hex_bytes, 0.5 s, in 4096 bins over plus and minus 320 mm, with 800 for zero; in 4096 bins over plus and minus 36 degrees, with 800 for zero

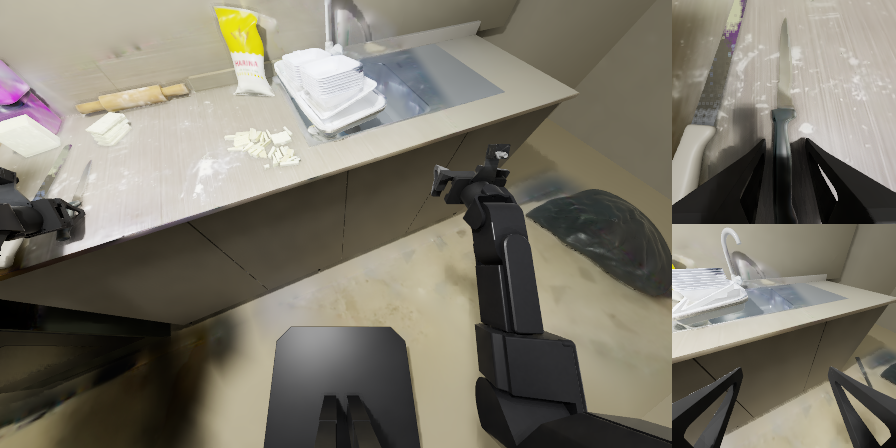R 294 379 368, 1 26 96, 100 0 -1, 99. L -661 447 281, -23 77 60, 94 1 35, 46. Base. Camera 461, 0 87 50, 100 0 0

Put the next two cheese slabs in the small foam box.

8008008008008008000317FF8217FC7F17DB80C8A3800800800
